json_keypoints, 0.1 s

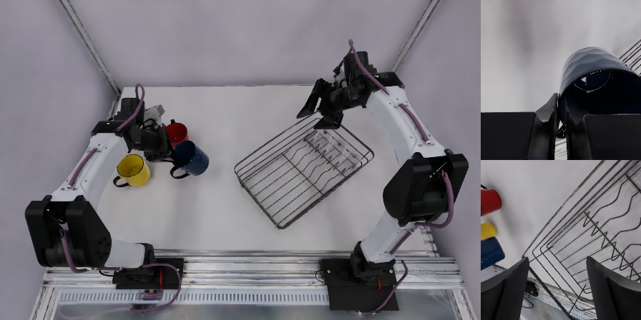R 401 -173 220, 41 46 -79, -17 -81 -56, 64. L 309 239 157, 41 -34 -85, 4 -92 39, 6. Camera -113 13 858, 50 3 -86, 1 -100 -3
{"right": {"points": [350.9, -227.7, 314.6, 407.7, -138.9, 243.4, 393.4, -207.1, 196.5]}, "left": {"points": [259.7, 279.2, 258.4, 309.4, 226.8, 161.7, 308.4, 250.3, 151.8]}}

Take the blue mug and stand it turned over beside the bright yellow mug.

{"right": {"points": [369.9, -241.0, 296.5, 411.7, -176.0, 195.5, 393.9, -254.5, 172.4]}, "left": {"points": [274.5, 300.3, 245.8, 319.0, 272.5, 137.4, 318.1, 292.2, 133.8]}}
